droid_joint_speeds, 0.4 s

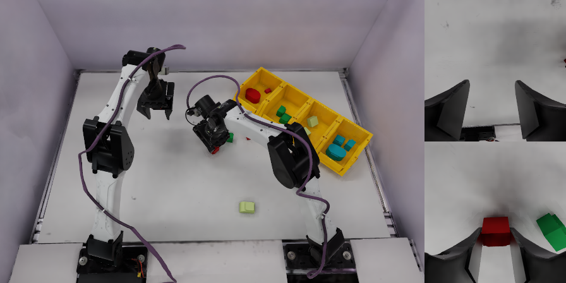R joints 39 131 105 -45 0 -1, 375 2 27, 24 21 -95, 64 -77 0, 32. L joints -15 132 133 -80 0 -11, 439 187 133, 18 -4 -98, -6 -100 3, 60. Camera -149 25 952, 51 -2 -86, -2 -100 1

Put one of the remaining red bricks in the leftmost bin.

[-0.08, -0.17, 0.13, -0.28, 0.03, -0.09, 1.00, 0.00, 0.00, 0.00, 0.00, 0.00, 0.00, 0.37]
